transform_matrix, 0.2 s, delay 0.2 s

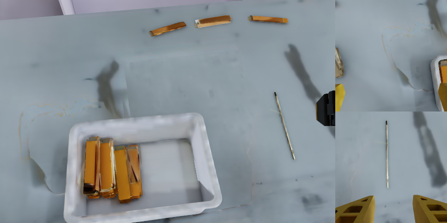R 253 -349 205, 55 -1 -84, -1 -100 1, 34. L 270 349 305, 47 -1 -88, -1 -100 0, 93. Camera -115 -2 703, 60 -2 -80, -2 -100 1
right matrix: 0.835 -0.010 0.549 0.253 -0.004 -1.000 -0.012 -0.349 0.550 0.008 -0.835 0.205; gripper: 0.034
left matrix: 0.885 -0.014 0.466 0.270 -0.011 -1.000 -0.011 0.349 0.466 0.004 -0.885 0.305; gripper: 0.093

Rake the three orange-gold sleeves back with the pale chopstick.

right matrix: 0.553 -0.002 0.833 0.277 0.010 -1.000 -0.009 -0.343 0.833 0.013 -0.553 0.134
